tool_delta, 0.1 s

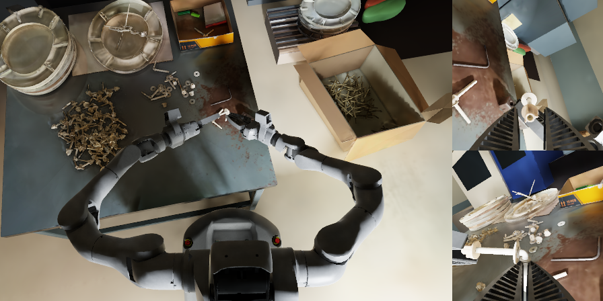R 7 1271 629, -77 29 57, 64 42 64, 5. L -55 1216 593, 73 39 56, 54 -83 -13, 33. Camera 1389, 0 94 34, 100 0 0

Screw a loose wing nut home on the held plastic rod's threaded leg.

R500500500500500500495 L501501500501502484494
